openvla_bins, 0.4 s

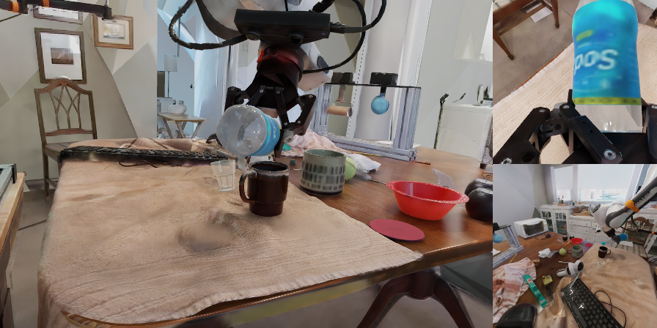R 15 -24 490, -26 87 -43, -95 -15 27, 60. Camera 232, 7 -97 -23

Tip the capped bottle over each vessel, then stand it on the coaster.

128 128 127 128 128 129 56
